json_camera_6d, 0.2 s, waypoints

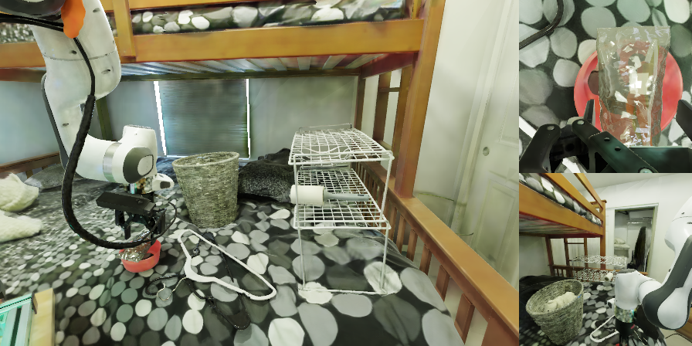R -361 204 772, -14 95 30, -98 -17 8, 78. Camera 511, -1 -95 -30
{"arm": {"position": [-0.361, 0.204, 0.772], "rotation": [-0.125, 0.281, -0.952, -0.983, -0.166, 0.081], "gripper": 0.078}}

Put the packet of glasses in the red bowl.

{"arm": {"position": [-0.358, 0.154, 0.754], "rotation": [-0.113, 0.287, -0.951, -0.986, -0.150, 0.072], "gripper": 0.078}}
